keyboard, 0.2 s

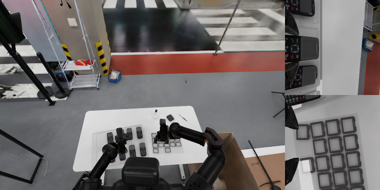R 166 1172 458, 4 100 2, 100 -3 -9, 59. L -185 1221 559, -14 70 70, 98 -1 21, 54. Camera 1279, 1 76 65, 100 -1 0

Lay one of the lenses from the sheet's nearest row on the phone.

L> a11 f12 w7 x24
